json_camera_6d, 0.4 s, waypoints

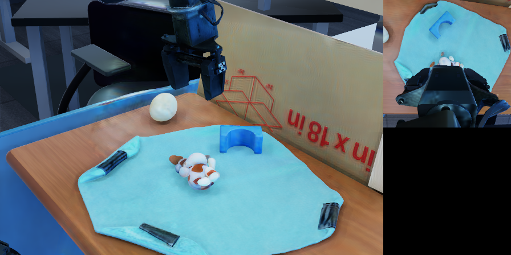R 6 -55 664, 16 87 47, 67 25 -70, 51. Camera 398, 0 -88 -48
{"arm": {"position": [0.006, -0.055, 0.664], "rotation": [0.724, -0.429, 0.540, 0.671, 0.255, -0.697], "gripper": 0.051}}

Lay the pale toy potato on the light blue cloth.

{"arm": {"position": [-0.036, -0.091, 0.802], "rotation": [0.325, -0.517, 0.792, 0.944, 0.135, -0.300], "gripper": 0.051}}
